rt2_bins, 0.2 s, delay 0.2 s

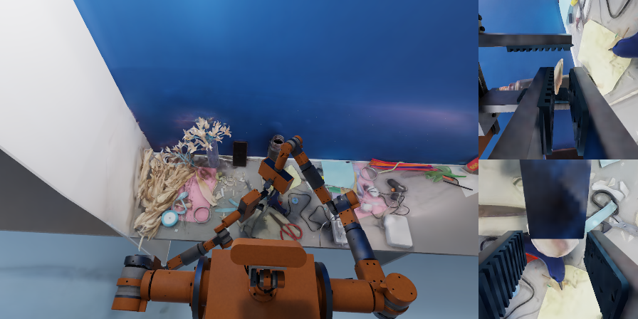R 473 -63 149, -17 15 -97, 70 72 -1, 38. L 454 -41 150, 70 -68 -24, -17 17 -97, 9. Camera -91 47 1273, 55 3 -84, 5 -100 -1

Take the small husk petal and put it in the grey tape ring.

0 131 125 126 128 128 127 145 123 133 130 128 128 128 255
